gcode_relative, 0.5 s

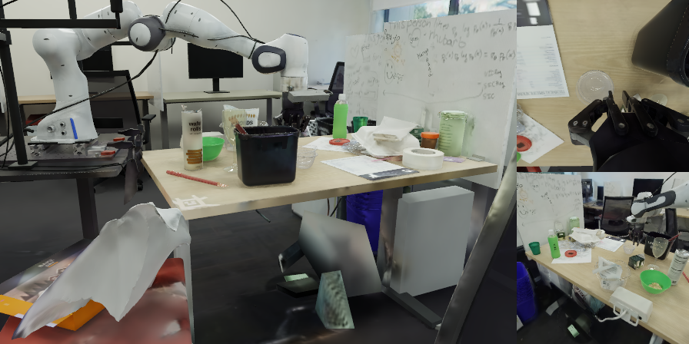R 758 -235 100, -2 1 -100, -95 -30 2, 27. Camera 451 -1581 382, 14 95 -27, 99 -14 0

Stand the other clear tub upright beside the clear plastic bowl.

G91 G1 X-0.2 Y-0.8 Z-14.0 A0.0 B0.0 C0.0 S25.7
